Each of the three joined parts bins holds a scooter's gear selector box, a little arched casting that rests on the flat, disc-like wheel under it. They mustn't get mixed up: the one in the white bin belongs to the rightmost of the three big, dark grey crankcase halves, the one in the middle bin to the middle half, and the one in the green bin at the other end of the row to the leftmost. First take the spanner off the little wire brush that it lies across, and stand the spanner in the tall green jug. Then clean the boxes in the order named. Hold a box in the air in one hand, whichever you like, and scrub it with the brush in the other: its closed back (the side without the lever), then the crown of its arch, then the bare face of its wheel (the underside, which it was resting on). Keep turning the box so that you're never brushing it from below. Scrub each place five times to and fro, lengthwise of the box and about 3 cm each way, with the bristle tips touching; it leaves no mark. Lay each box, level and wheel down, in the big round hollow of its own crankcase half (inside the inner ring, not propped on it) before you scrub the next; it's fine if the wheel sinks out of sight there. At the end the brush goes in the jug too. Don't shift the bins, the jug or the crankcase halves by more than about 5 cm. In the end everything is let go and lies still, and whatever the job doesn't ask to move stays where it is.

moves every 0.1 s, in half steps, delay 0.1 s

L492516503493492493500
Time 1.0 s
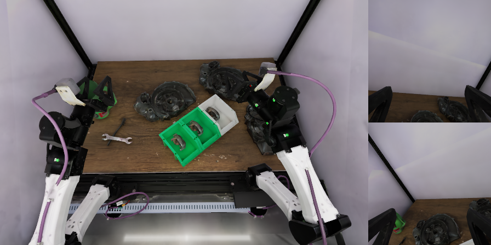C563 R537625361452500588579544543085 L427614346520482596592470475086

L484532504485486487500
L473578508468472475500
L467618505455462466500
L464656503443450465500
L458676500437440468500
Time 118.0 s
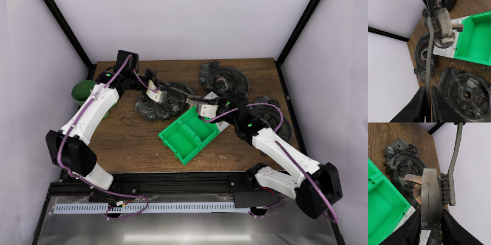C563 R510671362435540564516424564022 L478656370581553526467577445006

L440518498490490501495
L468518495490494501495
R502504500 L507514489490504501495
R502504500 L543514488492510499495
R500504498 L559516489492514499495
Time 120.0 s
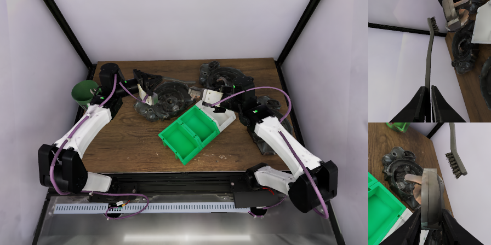C563 R512661368431544558522436574022 L471649373589509545494600492006

R495494491467492505490 L487466420639516477495
R493500487476492504490 L488476437612512482495
R493502485482492502490 L490496459582506488495
R495502486486494501490 L490496477555502491495
R495498487488494501490 L489484491535498495495
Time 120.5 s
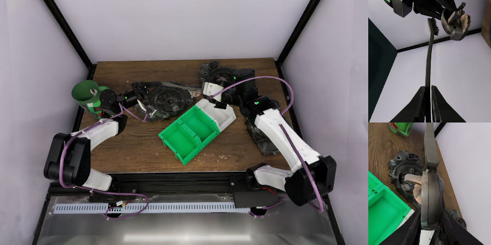C563 R512661368430548553522444580022 L471650365592481535505593538006

R495496489490494501490 L488482497522498496495
R495494489492494501490 L490498503510496499495
R495494491494494501490 L489506509
R497500492494496501490 L491510513
R499504494 L493514513
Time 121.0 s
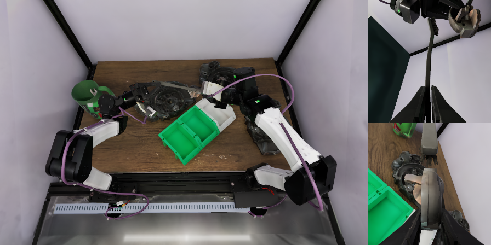C563 R511660367429549551521446582022 L470646363592475531507586550006

R500504498 L495514512
L497512510
L497506506
L498502504
hold
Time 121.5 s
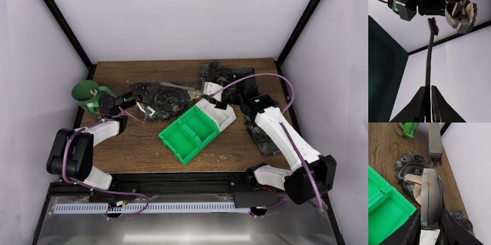C563 R511661367429550549520448583022 L470648364591475533506587549006

hold
hold
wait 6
L504508502498496502495
L506518505496494504495
L509526507493494505495
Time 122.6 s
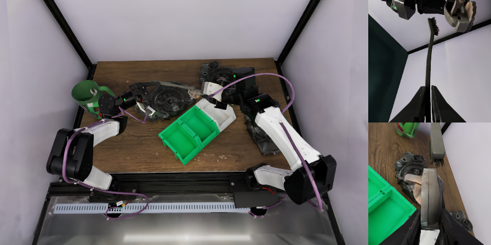C563 R511661367429550549520448583022 L469649365590476535505587549006

L514528505494496503495
L514522505
L514522503
L530516501500504502495
L546508498500508502495
